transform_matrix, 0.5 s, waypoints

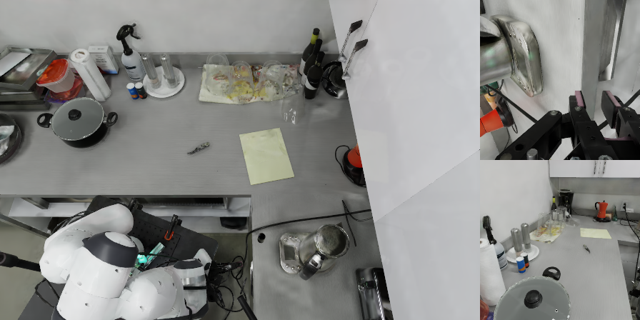R 120 -425 47, 49 -64 -59, -18 59 -79, 25. Camera -43 -504 1328, 42 16 -89, 35 -93 0
matrix: -0.849 -0.185 0.495 0.120 -0.498 0.589 -0.636 -0.425 -0.174 -0.787 -0.592 0.047; gripper: 0.025

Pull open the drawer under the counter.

matrix: -0.842 -0.236 0.485 0.090 -0.513 0.629 -0.584 -0.451 -0.167 -0.741 -0.651 -0.016; gripper: 0.021
